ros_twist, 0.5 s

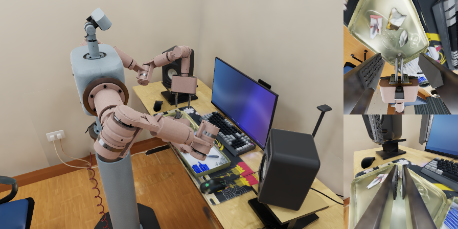R 439 119 102, 56 79 -26, 81 -58 -1, 6. L 466 152 153, -15 -22 -96, 82 -57 1, 68. Camera -72 -994 953, 31 76 -56, 93 -38 0

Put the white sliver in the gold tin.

right_twist: {linear: {x: -0.003, y: 0.000, z: 0.000}, angular: {x: -0.02, y: 0.00, z: 0.01}}
right_gripper: {position: 0.003}
left_twist: {linear: {x: 0.000, y: 0.000, z: 0.000}, angular: {x: 0.00, y: 0.00, z: 0.00}}
left_gripper: {position: 0.068}
